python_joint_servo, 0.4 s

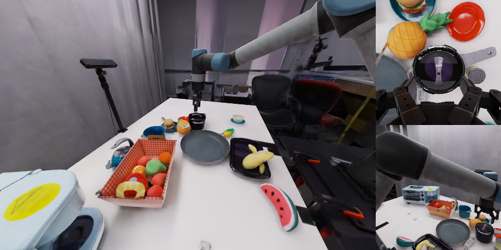R joints -210 -52 75 -114 -90 -31, 693 -243 150, 0 1 -100, 1 -100 -1, 70. Camera 532 434 427, 27 -82 -50, -95 -31 0
arm.servo_j([-3.664, -0.900, 1.315, -1.983, -1.567, -0.535])
arm.gripper.move(0.070)

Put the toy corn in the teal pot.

arm.servo_j([-3.665, -0.904, 1.316, -1.983, -1.567, -0.539])
